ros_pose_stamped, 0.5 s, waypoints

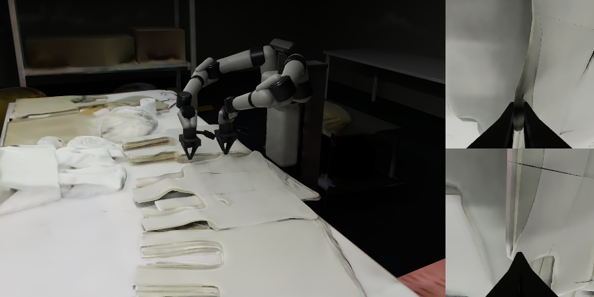R 433 26 126, 1 0 -100, -4 100 0, 0. L 267 16 126, 0 -1 -100, -7 100 -1, 8. Camera 937 1751 820, -33 -88 -34, -94 35 0
right_pose: {position: {x: 0.4331, y: 0.0264, z: 0.1263}, orientation: {x: -0.021, y: 1.000, z: -0.002, w: 0.006}}
right_gripper: {position: 0.0000}
left_pose: {position: {x: 0.2674, y: 0.0158, z: 0.1257}, orientation: {x: 0.037, y: -0.999, z: 0.005, w: 0.002}}
left_gripper: {position: 0.0085}

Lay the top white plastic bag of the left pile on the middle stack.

right_pose: {position: {x: 0.4332, y: 0.0236, z: 0.1283}, orientation: {x: -0.018, y: 1.000, z: -0.005, w: 0.005}}
left_pose: {position: {x: 0.2684, y: 0.0169, z: 0.1286}, orientation: {x: 0.038, y: -0.999, z: 0.002, w: 0.001}}
left_gripper: {position: 0.0000}
